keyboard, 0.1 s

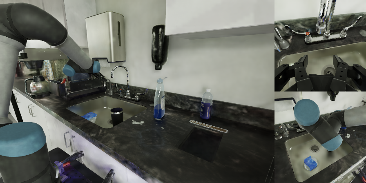R -271 192 1059, 58 71 40, 61 -5 -79, 55. Camera 382, -1 27 96, 100 2 0

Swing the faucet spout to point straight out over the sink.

-
